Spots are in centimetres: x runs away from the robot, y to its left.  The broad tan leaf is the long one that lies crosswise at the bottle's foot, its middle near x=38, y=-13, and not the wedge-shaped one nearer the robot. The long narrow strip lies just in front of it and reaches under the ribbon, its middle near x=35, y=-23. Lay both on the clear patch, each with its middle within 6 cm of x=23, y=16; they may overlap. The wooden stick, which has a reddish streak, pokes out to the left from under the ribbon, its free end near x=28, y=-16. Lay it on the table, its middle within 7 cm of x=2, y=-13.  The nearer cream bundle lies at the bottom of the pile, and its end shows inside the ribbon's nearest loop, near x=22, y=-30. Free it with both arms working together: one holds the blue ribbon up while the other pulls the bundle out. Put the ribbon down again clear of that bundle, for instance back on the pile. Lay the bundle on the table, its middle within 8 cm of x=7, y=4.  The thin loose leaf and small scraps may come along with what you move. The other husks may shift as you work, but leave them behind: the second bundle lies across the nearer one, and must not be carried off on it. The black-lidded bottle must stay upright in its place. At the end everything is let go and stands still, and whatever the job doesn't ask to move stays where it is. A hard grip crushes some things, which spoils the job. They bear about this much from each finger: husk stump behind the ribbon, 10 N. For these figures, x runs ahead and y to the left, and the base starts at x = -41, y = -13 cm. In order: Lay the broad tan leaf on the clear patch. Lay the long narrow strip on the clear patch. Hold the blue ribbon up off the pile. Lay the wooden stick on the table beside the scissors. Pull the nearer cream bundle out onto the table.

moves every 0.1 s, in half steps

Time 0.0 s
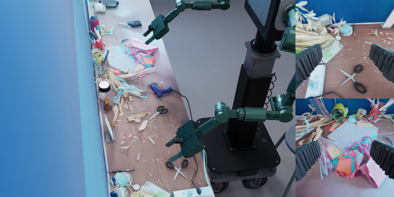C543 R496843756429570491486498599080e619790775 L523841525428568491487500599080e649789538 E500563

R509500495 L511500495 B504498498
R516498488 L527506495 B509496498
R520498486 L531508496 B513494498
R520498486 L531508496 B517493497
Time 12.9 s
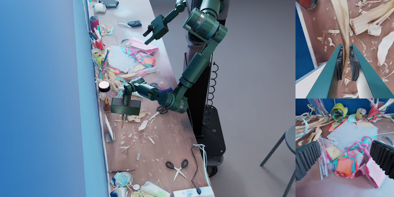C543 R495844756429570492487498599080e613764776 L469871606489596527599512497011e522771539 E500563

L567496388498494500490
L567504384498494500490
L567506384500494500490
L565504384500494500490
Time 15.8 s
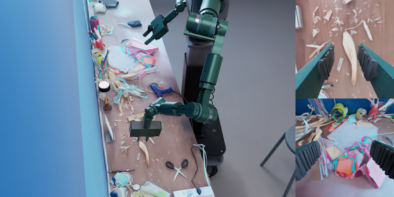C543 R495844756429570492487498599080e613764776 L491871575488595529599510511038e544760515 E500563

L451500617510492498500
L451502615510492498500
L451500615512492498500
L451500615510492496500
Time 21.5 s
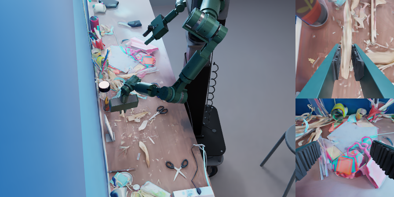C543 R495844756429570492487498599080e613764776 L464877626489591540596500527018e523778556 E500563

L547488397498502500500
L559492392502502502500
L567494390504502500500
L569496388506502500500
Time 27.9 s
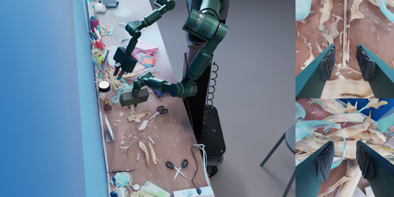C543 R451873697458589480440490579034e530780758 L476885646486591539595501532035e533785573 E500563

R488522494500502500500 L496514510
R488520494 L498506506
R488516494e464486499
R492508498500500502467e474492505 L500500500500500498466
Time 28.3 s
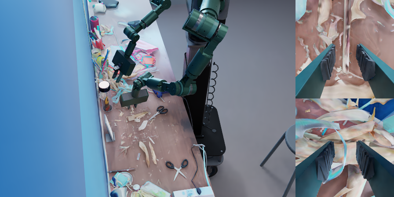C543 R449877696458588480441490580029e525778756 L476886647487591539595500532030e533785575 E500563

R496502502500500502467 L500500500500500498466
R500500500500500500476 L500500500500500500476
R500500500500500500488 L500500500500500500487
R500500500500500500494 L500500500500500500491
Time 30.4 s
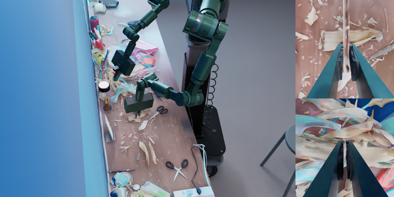C543 R449877696457588480441489580005e523778758 L485878621492596526595500531011e541784555 E500563

L556464437508504502491
L571450450516506504491
L591468476512506504491
Re486496508 L602488501506506502491
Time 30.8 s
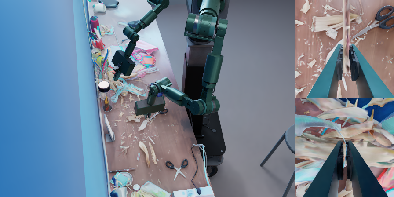C543 R449877696457588480441490580005e522778759 L501870613490594534596501527011e557780539 E500563

Re484496510 L613498523506508500491
L621504531504508500491
L623504533504506500491
L621504535504506500490
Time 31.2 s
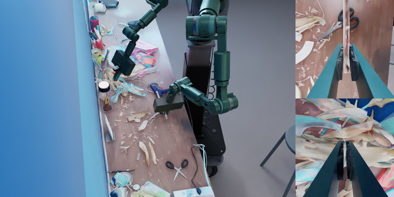C543 R449877696457588480441489580004e521778760 L527871620491592538598500521011e574778539 E500563

R500490502500504500496 L613506531502508500491
R498480506500508500496 L603506529502506500491
R500476508500508498496 L578528520
R500472510500510498496 L552548511502502498491
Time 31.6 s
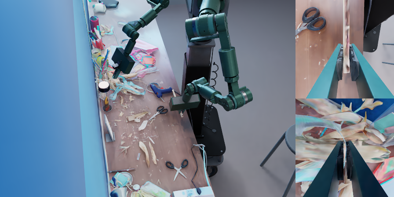C543 R448873698457589483445490583004e523779761 L547875625493592539598500518011e588776542 E500563

R498464508500510500496e501508520 L530548507
R500458506500508500496e499506522 L518546504
R500464506500506500496 L508536502
R498470504 L500524500
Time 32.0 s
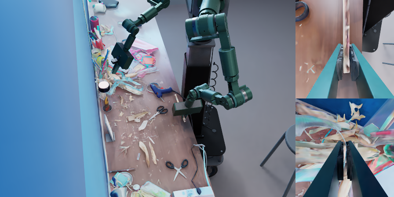C543 R447864699455588485450490586004e524780764 L550884625494592540598499518011e588777545 E500563

R502486502 L498510502
hold
hold
hold
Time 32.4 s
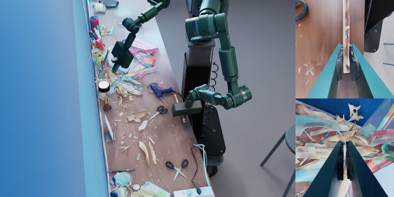C543 R447863699455588485450490586004e524780764 L550885625493592540598499518011e588777546 E500563

hold
hold
hold
hold
R502498506498492498496 L500500498500500500521
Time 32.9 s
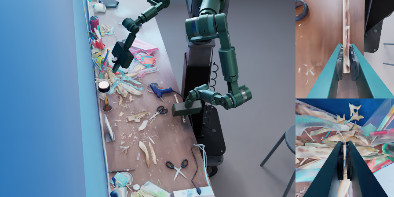C543 R447863699455588485450490586004e524780764 L550885625493592540598499518011e588777546 E500563

R504494510494484494496 L500500500500500500521
R504492518492476490497 L500500500500500500514
R505492522490472490497 L500498500
R503490524490470490497 L502484500
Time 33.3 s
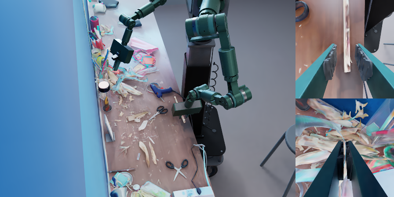C543 R449862703467590471433500574004e519782778 L549884626493591540598500518031e588777546 E500563

R505492522490470490497 L500470500
R503490522490470490497 L492454506500496502522
R505490522490470488497 L484442512500494502522
R505488522490470488497 L461456529504484502513
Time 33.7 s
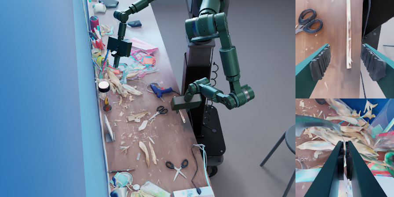C543 R451859707483589457418511556004e511779789 L546874628491591540598501522052e590776546 E500563

R505488522490470490497 L439476544506476502500
R504490518492476490497 L418488562508470504500
R502492514492482492497 L404494572510466506500
R500496506496490496497 L402496574510464506500
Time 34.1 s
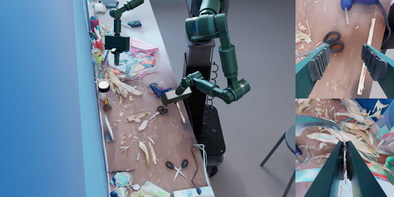C543 R452857710496587451410519540004e506776793 L531872639480589542591501541053e590780558 E500563

L400496575510464506500
L400494575510464506500
L400494575510464506500
L412494566508468506500
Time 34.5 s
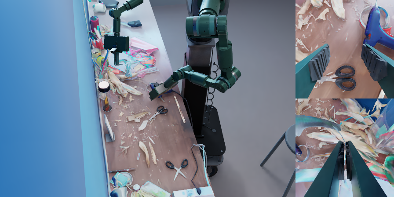C543 R452857711497587451410519539004e505776793 L507872656463584539574501567053e586784582 E500563

L422494558506472504500e458506567
L447496543504480502500e457508531
L463496525502490504500
L484498512
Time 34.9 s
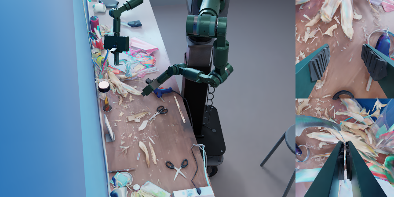C543 R452857711497587451410519539004e505776793 L497872663456582536565501576053e579785591 E500563

L496498504
hold
hold
L488504510
L475510521
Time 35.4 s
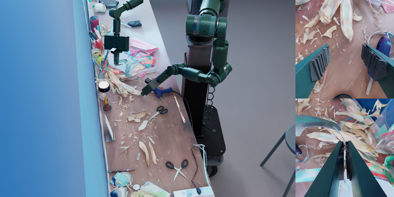C543 R452857711497587451410519539004e505776793 L495872665456582536564501577053e576785593 E500563

L453518541502498500500
L437524556e407506532
L441526550e405504526
L449528537500500502500
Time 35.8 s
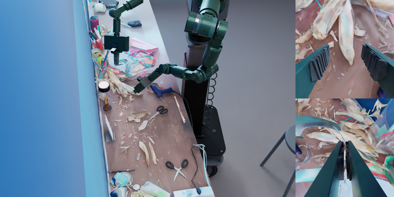C543 R452857710497587451410519539004e505776793 L484878675456582536563500578053e561786600 E500563

L467532525
L477530519
L484524512e456492513
L486516510e462494505
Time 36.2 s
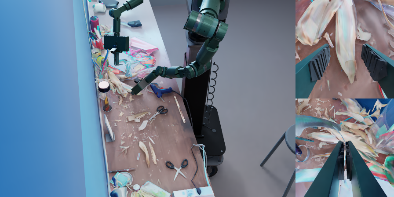C543 R452857710497587451410519539004e505776793 L480884679456582536563499578053e552784606 E500563

L492508504500500502460
L496500502500500502460
L500500500500502500460
L500500500500500500469
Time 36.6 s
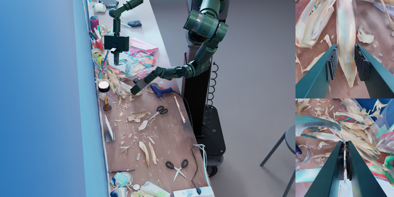C543 R452857710497587451410519539004e505776793 L479885679455581536563500578027e550784606 E500563

L500500500500498500474
L500500500500500500475
L500500498500500500475
hold
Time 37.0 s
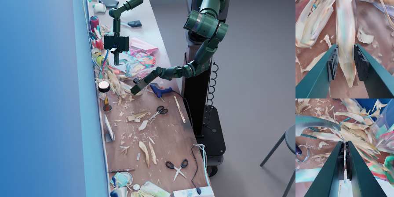C543 R452857710497587451410519539004e505776793 L479885679455581536563500578025e551784605 E500563

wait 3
L512498490498500498490
L527496479
L539494471
L545494463498500496490
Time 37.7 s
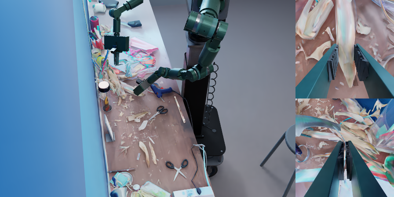C543 R452857710497587451410519539004e505776793 L484883675456582536563500578025e556786600 E500563

L549494459e530514443
L549494459498500496490e528512439
L551494459496502498490
L553492457496500498490
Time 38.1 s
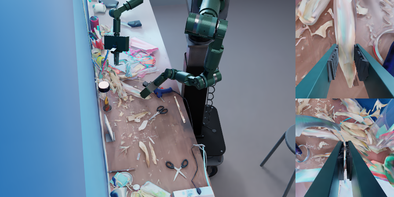C543 R452857710497587451410519539004e505776793 L495881666458584534563500578025e564788588 E500563

L561492452496500496490
L565492446e544498439
L567492444498500496490e544494437
L567492446
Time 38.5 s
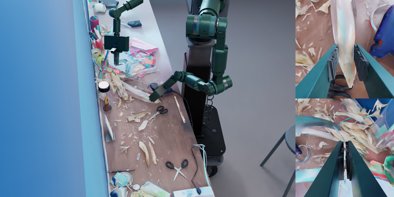C543 R452857710497587451410519539004e505776793 L509879656460585533563500577025e575787576 E500563

L574494440498498498490
L580492436
L582488434498502498490
L580486434500504498490
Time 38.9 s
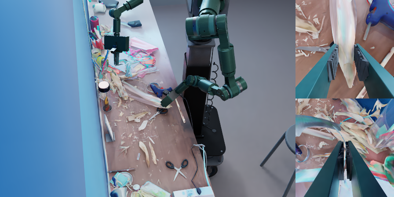C543 R452857711497587451410519539004e505776793 L525877642461586532563500577025e589781563 E500563

L572476422504512504490
L568466412506520508490
R498508492502508504497 L549472395506532506490
R496518482504518508497 L527482383504542504490
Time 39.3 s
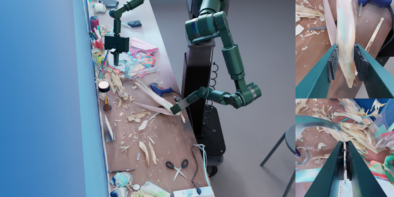C543 R451859709493588452412517544004e506776791 L537870622464583543577500564025e593770538 E500563

R499526472506524510497 L505492374502546502490
R499530468508528510497 L496496372500550500490
R497532464508528512497 L490500366498552500490
R497532464508528514497 L488500368498550500490
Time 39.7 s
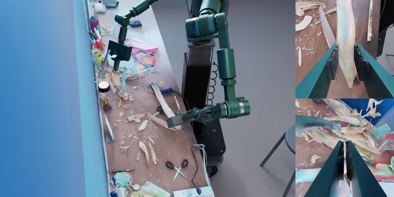C543 R450865702476589461423507563004e513780783 L537870595483582554595499530025e573756512 E500563

R499532470510524512497 L488498376500548500490
R501532476510520512497 L487498382500546500490
R498526484510514512497 L490520416500530500490
R502522488508508508497 L496542444500516500490
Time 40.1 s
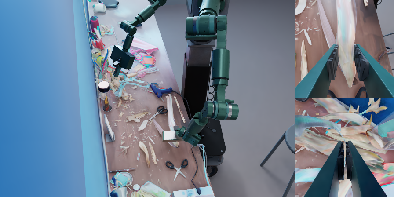C543 R450872698463588471432496573004e519781771 L536873572499583556600499503025e560749505 E500563

R500522490508506508497 L503548470502508500490
R500524494510504508497 L500550482
R502522494510502508497 L500538494
R500520498510502508497 L500526498
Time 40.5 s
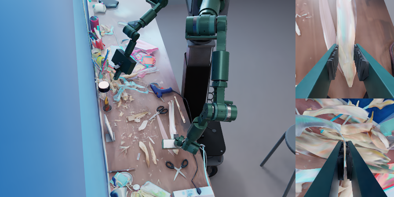C543 R449877697456587478436487575004e521779764 L536882569500582557600499501025e561756509 E500563

R500510496504500504497 L500512502
hold
hold
hold
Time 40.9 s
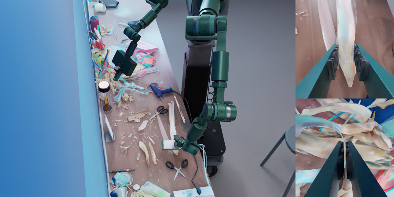C543 R449877696455587479436485575004e521778762 L536883569500582557600499500025e561757510 E500563

hold
R500500500502500500527 L502498500500500500522
R500500500500500500527 L500498500500500500522
R500498500500500500519 L500500500500500500517
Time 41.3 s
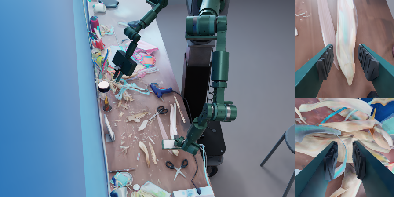C543 R450878697456588480436485575027e521778762 L536883569500582557600499500044e561757510 E500563

R500498500500500500507 L500498500498500500506
R508484502 L500486498
R516470506 L500476496
R524458517 L502452494
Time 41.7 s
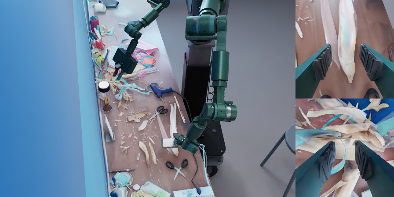C543 R451874698455587480436485575030e524780765 L535880569500582557600500501046e561755509 E500563

R529446521 L502430492
R529434529e525522557 L502424490
R531428537e520518561 L502426488
R523444531 L502448490
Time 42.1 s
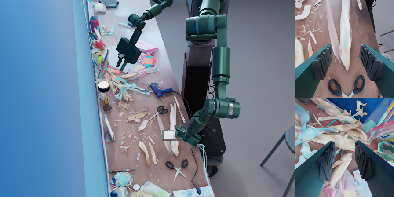C543 R457858704455587480436485575030e530785777 L536864568500582557600499501046e560741500 E500563

R515466520 L502468492
R506484510 L502484496
R502496502 L500496498
R502500500
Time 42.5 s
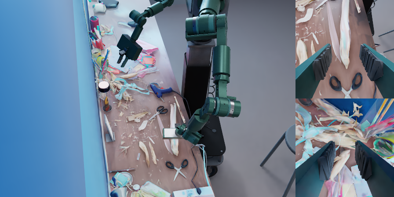C543 R458855706455587480436485575030e531786779 L536861567500582557600499500046e559737498 E500563

hold
hold
hold
hold
